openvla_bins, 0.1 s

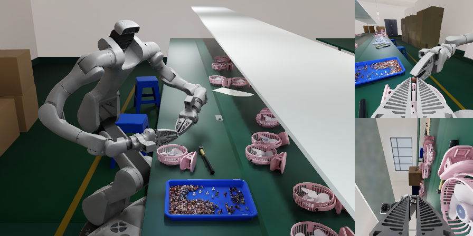R -12 84 1761, 88 -16 45, -1 94 34, 16. L 6 74 1784, -39 60 -70, -91 -14 38, 10. Base. Camera 847, 0 -94 -34

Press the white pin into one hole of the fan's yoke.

128 128 128 128 128 128 36 128 128 128 128 128 128 12 128 128 128
